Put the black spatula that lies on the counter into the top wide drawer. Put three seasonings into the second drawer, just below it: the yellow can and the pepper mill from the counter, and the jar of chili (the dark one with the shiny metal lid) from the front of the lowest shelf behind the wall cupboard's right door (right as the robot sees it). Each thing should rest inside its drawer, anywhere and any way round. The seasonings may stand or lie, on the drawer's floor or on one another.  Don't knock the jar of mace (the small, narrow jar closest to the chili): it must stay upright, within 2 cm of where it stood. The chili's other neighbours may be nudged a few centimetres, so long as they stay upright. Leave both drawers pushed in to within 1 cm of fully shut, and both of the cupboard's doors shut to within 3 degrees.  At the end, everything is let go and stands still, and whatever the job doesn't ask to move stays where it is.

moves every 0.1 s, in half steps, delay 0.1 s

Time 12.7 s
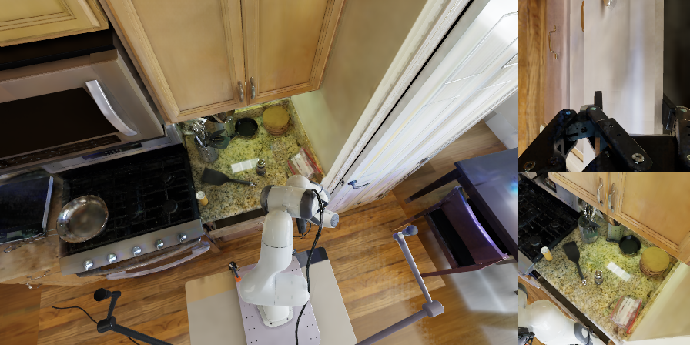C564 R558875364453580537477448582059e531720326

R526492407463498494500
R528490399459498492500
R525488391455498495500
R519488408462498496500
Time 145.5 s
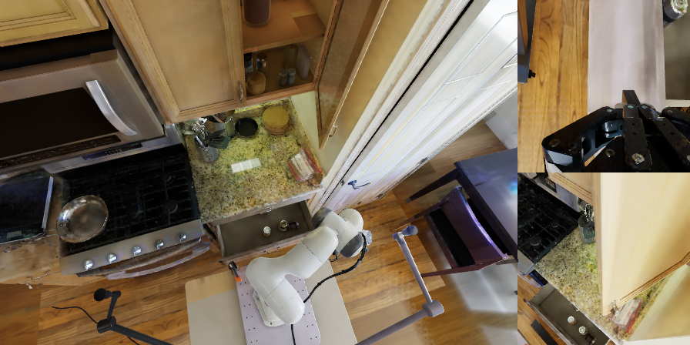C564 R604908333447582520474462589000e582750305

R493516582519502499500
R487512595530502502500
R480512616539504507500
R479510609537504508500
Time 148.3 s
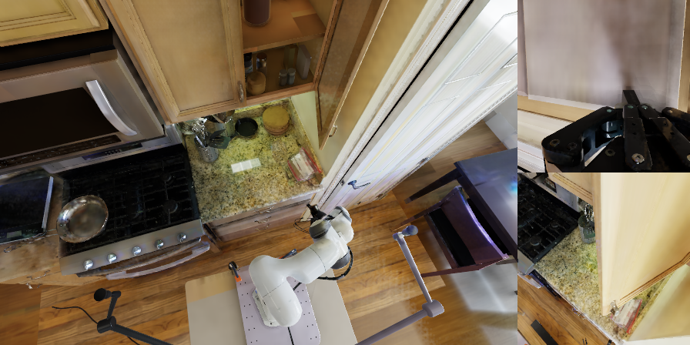C564 R591916388455549575487413548000e581780299

R483504523
R484504517
R486504513
R487504511
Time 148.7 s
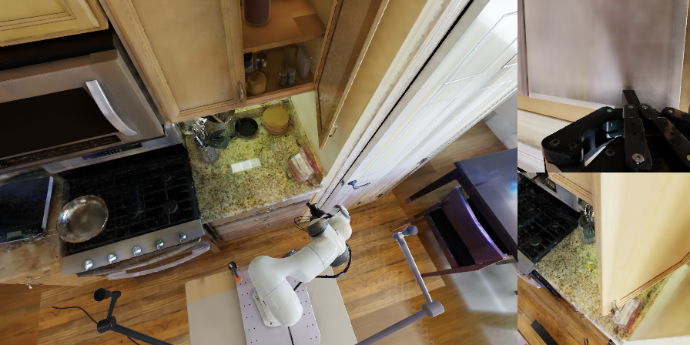C564 R590916390456549575486414548000e579780300

R486504509
R490504506
R493502505
R495500506
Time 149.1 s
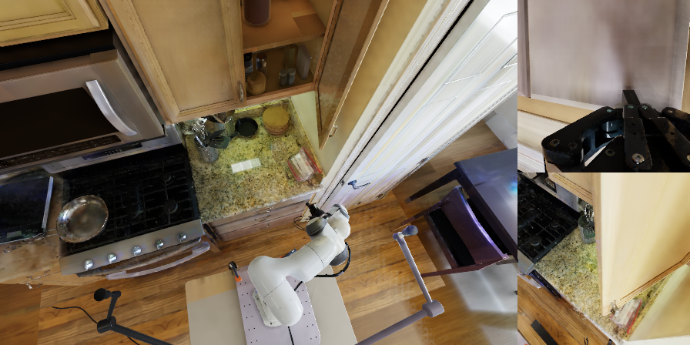C564 R590917390455550574484414549000e579780301

R495498506
R495498506
R495498506
R495498506
R495498506
R495498506
R495498506
R495498506
R501488480496498503500
R507476452493498501500
R512466425490496502500
R515462420490496502500
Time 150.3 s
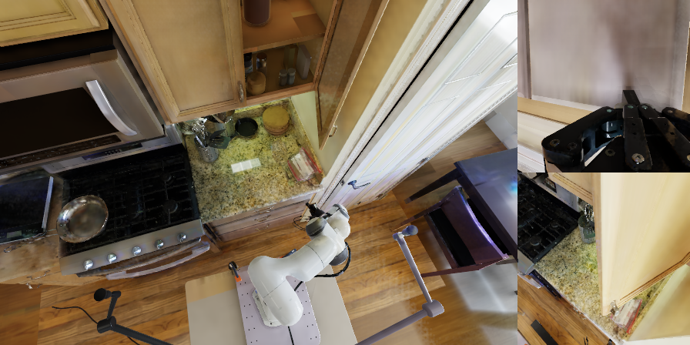C564 R589917390455551573485415550000e579779301

R522428401488496501500
R524396386488494501500
R516356396490494502500
R507372413493494501500
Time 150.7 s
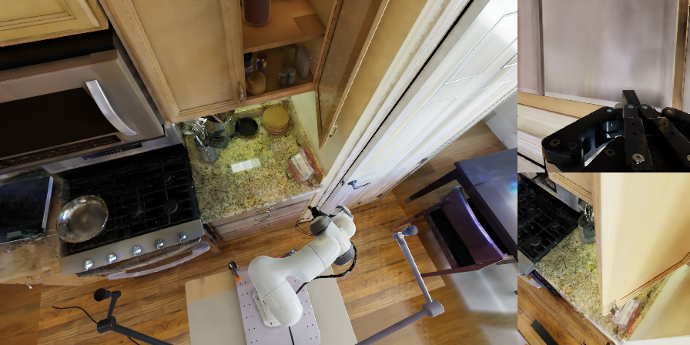C564 R593911382454554571485417554000e582770301

R493354427495492502500
R482344434496490503500
R479328437496490503500
R481364438496492503500
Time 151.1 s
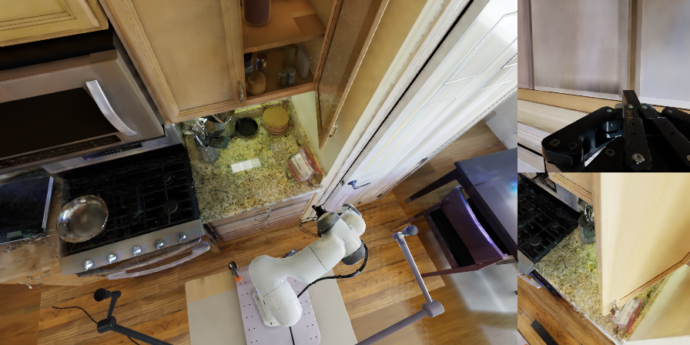C564 R595894379453554570485417554000e585752299

R482356436495494502500
R481350433494494503500
R481334433495494504500
R483366437494494503500
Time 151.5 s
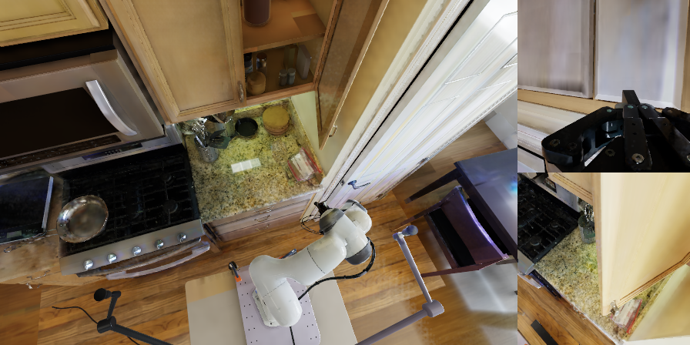C564 R594873378452554569484417553000e583733297

R484360435494494503500
R482354432494494503500
R482340432494494503500
R483374433494494503500
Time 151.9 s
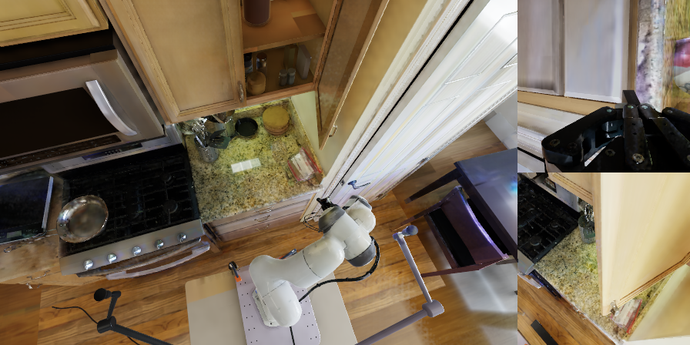C564 R594856378451553569484417553000e580719294

R485366434492494503500
R482362434492494503500
R481346441494494503500
R482332443494494503500
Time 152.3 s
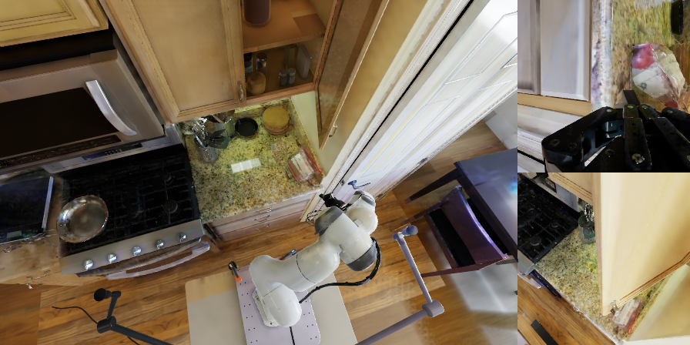C564 R594837378449553568484416553000e573705290

R484328449496494503500
R483328450496492503500
R484334453496492503500
R483340455494494503500
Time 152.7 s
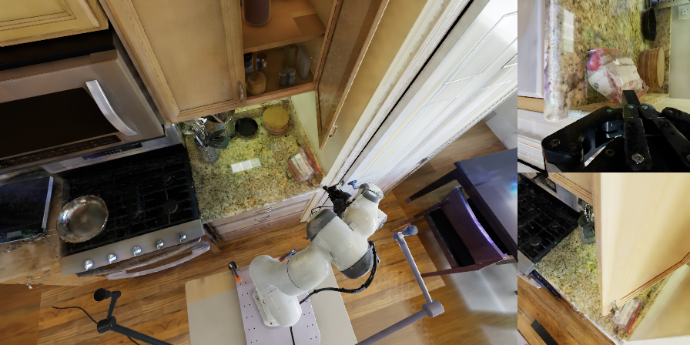C564 R594811380447550568485415550000e563693283

R487346457494494503500
R487348457495494502500
R490350459495494502500
R495352461495496502500
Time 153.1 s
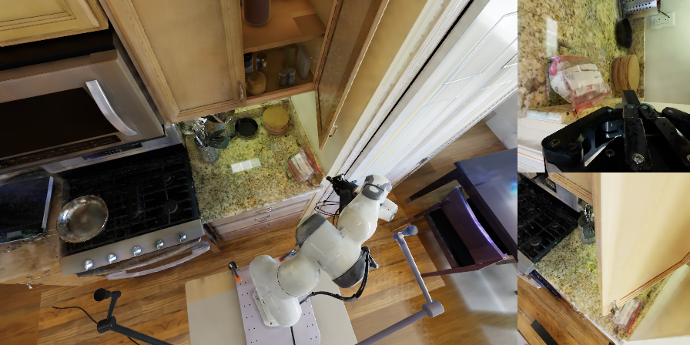C564 R592786382443547568485413548000e553684277

R498354465495496502500
R502356467495496502500
R503358468493496501500
R507360470493496501500
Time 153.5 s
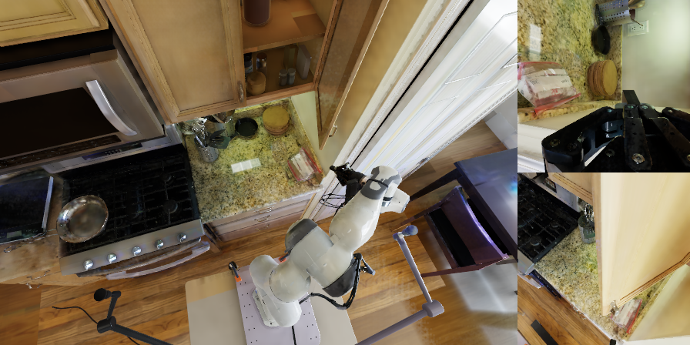C564 R590761384441544568486412545000e545679272

R508360472493496501500
R509362473493496501500
R509364475493496501500
R509368478493496501500
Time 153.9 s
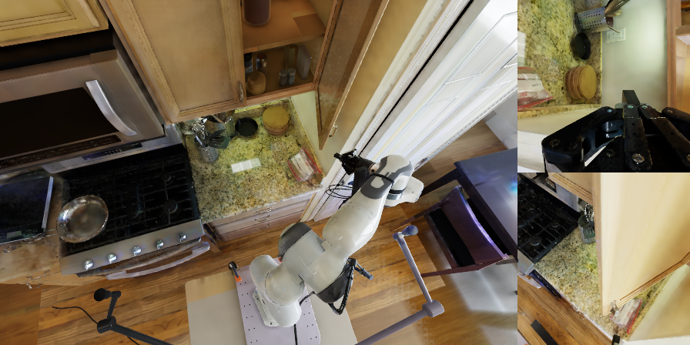C564 R588736387438541567487411543000e540677269

R508368481494496499500
R507368486496496500500
R505368491496498500500
R502366496496498503500
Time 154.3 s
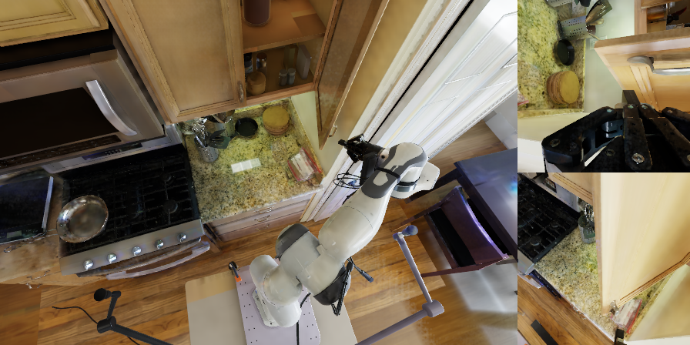C564 R587713389435539565487410541000e539676268

R498364504498498504500
R495362509500498504500
R497362514500498504500
R499364520499498506500
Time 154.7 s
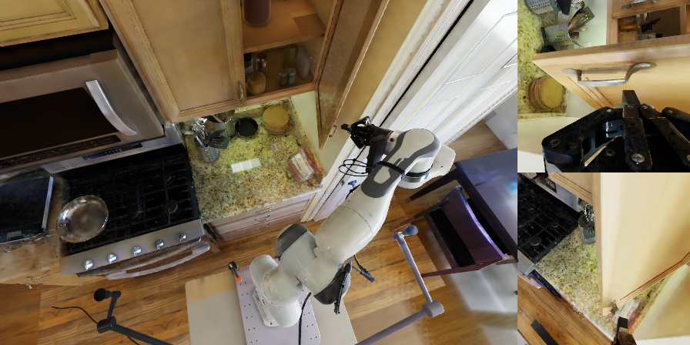C564 R582689391433537564486409539000e539676269

R510412512
R523458503
R531496496
R533512493
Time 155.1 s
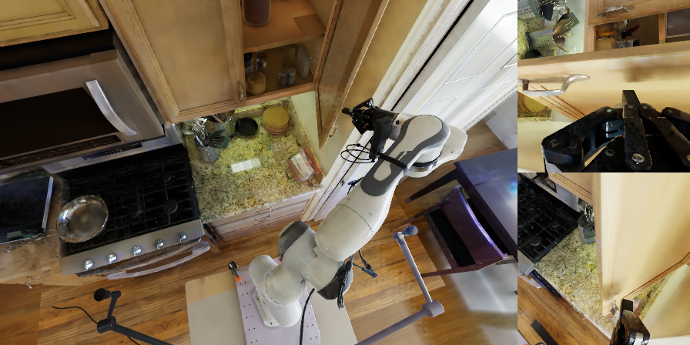C564 R579674394432536564487408537000e541677271

R532516490
R529512488
R524508485
R518506487
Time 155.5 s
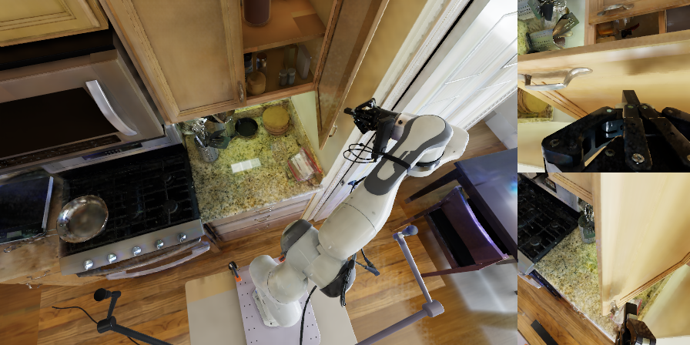C564 R581675395431535564488408538000e543678272

R509504491
R500504496
R496504500
R496504500
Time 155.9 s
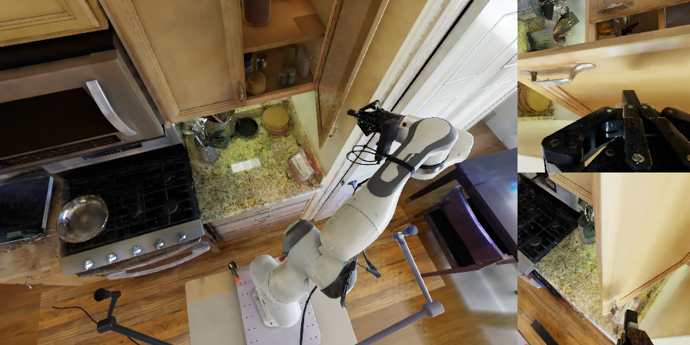C564 R583675393431535564489408539000e544678272

R498504499
R501506498
R501504498
hold
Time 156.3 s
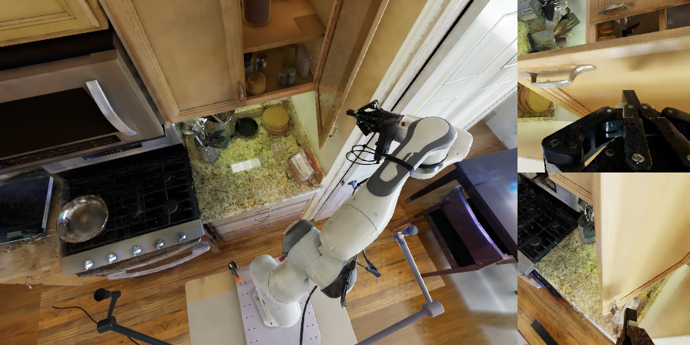C564 R583675393431536564489409539000e544678272

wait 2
R481500501
R463500501500498500500
R437500503501500498500
R419504503
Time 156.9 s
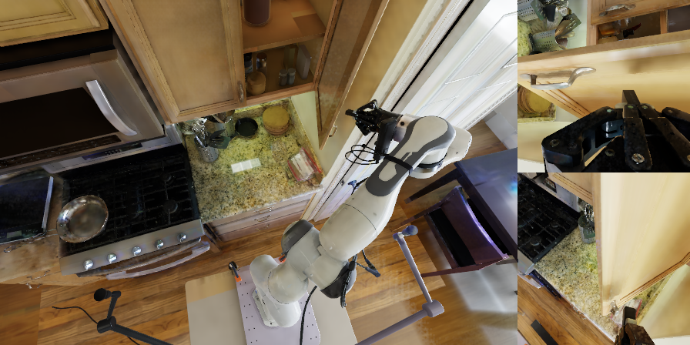C564 R580675393431536562488409539000e541677271

R404506506501508498500
R397508507504512497500
R401508507504514497500
R398508510504516497500
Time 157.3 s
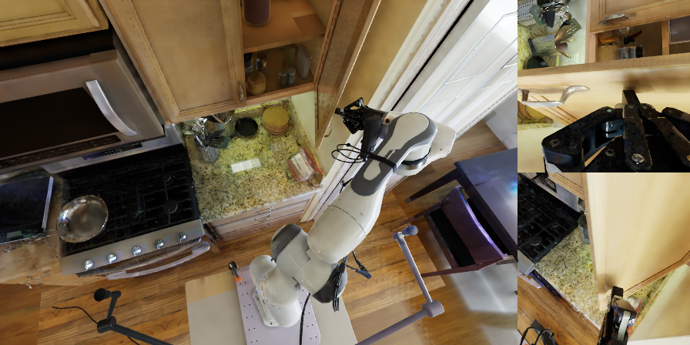C564 R569674394432538563486409540000e534675268

R399508512505516498500
R408508513506516501500
R407508519506516501500
R407506523505516503500
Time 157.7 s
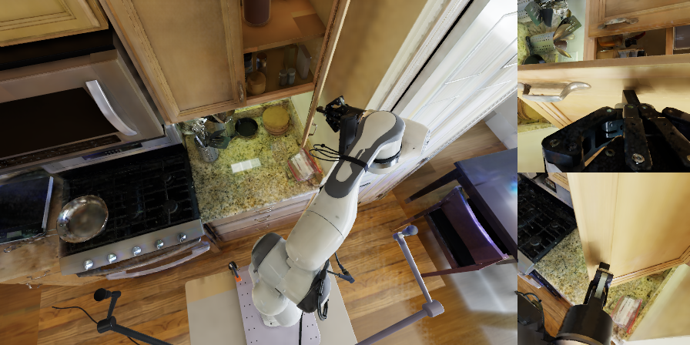C564 R555674397437541566484410540000e522673263

R415506525505516503500
R414504530505516503500
R414504534505516503500
R421504535507514504500
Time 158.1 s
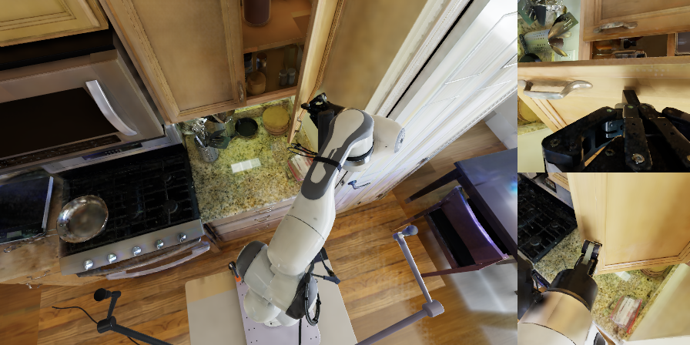C564 R542675401442542570485410541000e514672258

R421504540507514504500
R422504545505514503500
R429502544505514503500
R430502551505514503500
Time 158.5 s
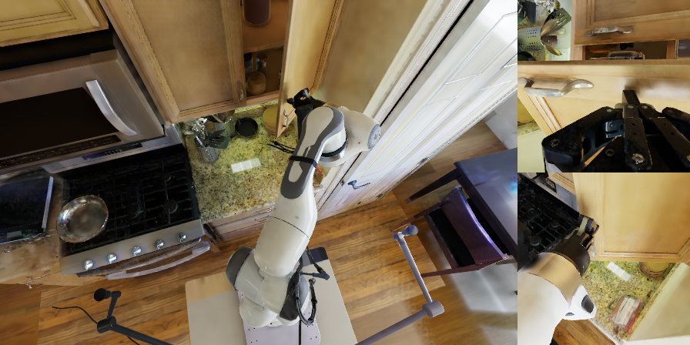C564 R530675407446542573485410540000e508673257

R431504554505516503500
R438504553505514503500
R440506559504514502500
R443506565503514499500
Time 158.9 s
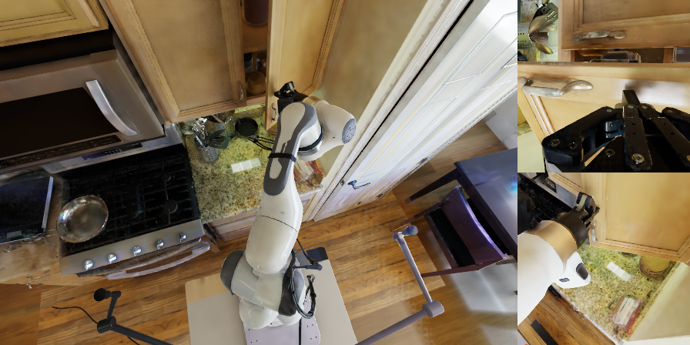C564 R519674415451541577486409539000e506673257

R450506566503512499500
R451504576503512499500
R453500586502512501500
R460500585502510501500
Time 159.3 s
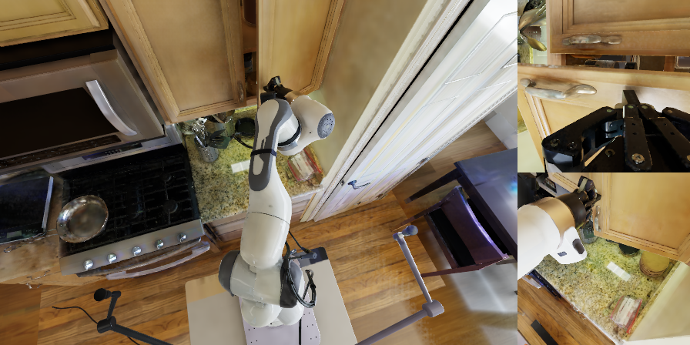C564 R510675423457542580486409540000e505673260

R461498592504508502500
R462496595504508502500
R471496586503508504500
R476496576503506506500
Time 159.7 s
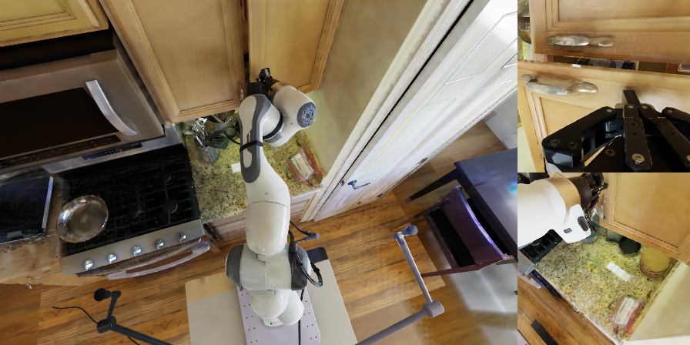C564 R503676433463543582485410540000e510674266

R483496563503504506500
R486496556503502506500
R486498553504502505500
R484500552
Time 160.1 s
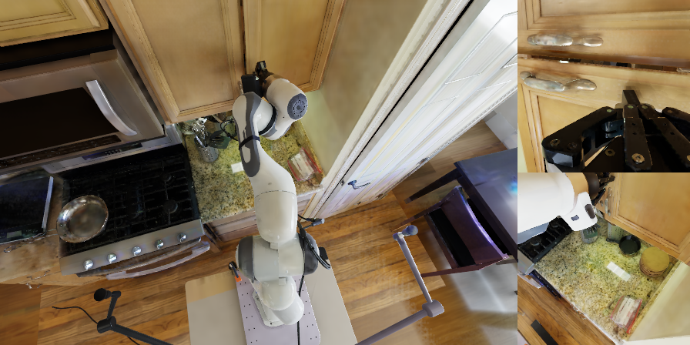C564 R501675441466543584486410540000e517675273

R486502540
R489504530
R493504521
R494504515
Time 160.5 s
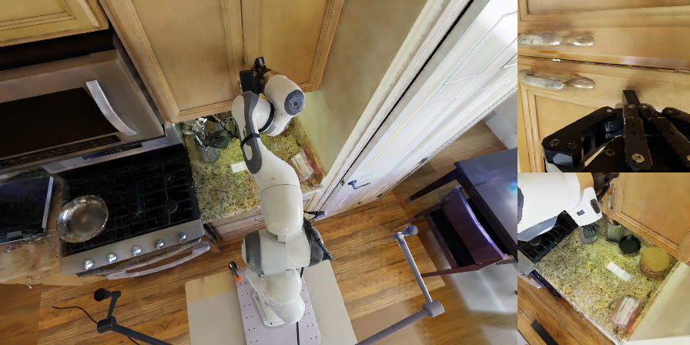C564 R500675445466542584487409539000e520676277

R502502483
R511500454
R511500454
R519500429499502497540
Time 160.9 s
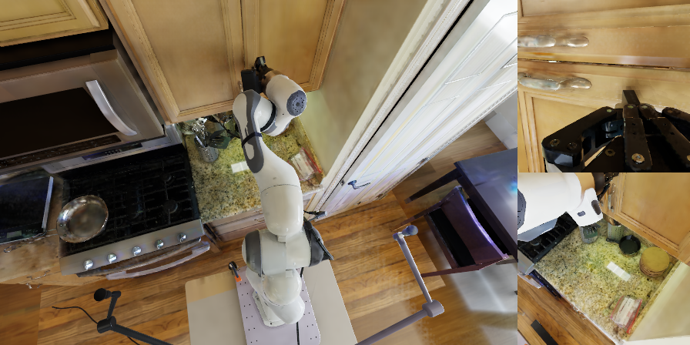C564 R500673444464539585490408538000e519675276

R522502415497502494540
R527504406497502494538
R525508423497502494529
R525508430497502494540
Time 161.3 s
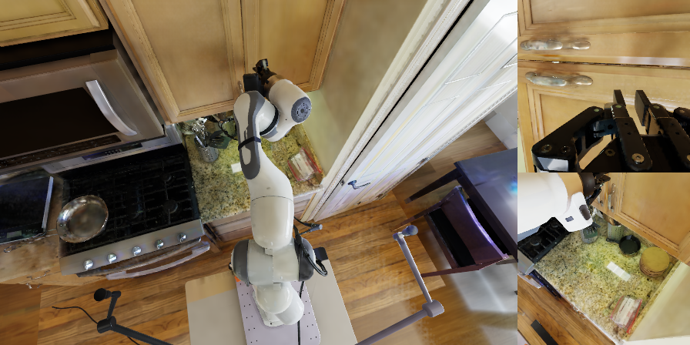C564 R502670436464539585490408538024e512674269

R522510437498500495540
R523510442497500496540
R523510447499500497540
R519510451499500497533
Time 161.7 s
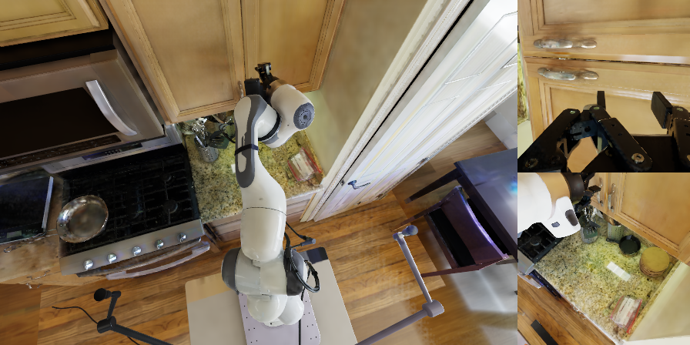C564 R504669429466540585490409539059e507673262

R513510457501498498524
R511510461501498498515
R511508463501498498507
R510508464
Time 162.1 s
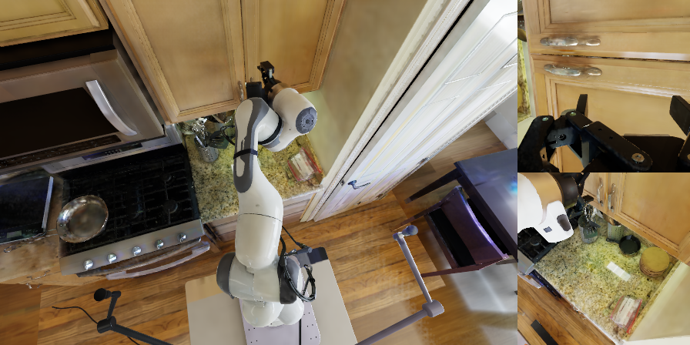C564 R505668425467541585489409540087e504674259

R509506466e488502471
R506508471e491500475
R505510478
R505512482
